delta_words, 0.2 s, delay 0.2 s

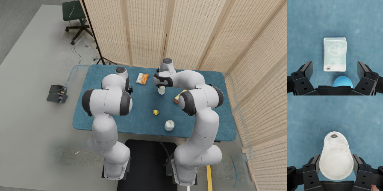R 176 1155 754, 0 100 0, 98 0 18, 50. L -147 1161 677, 0 100 0, 99 0 12, 72. Camera 1265, 1 87 50, 100 -1 0

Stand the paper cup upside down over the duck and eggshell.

R left 6 up 10 near 46 ccw 16 open 1 L right 0 tipaway 0 open 1
